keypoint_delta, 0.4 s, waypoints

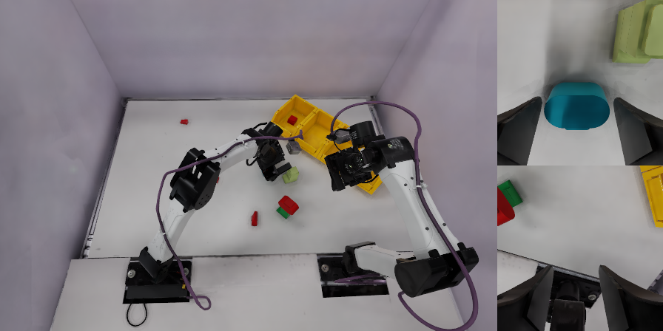R 285 719 372, -13 94 33, 93 0 37, 48. L 91 906 529, 43 89 16, 35 0 -94, 82. Camera 931, 1 86 51, 100 -1 0

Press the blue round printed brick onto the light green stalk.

R500500500504500501496500498 L500499500480500557522500445
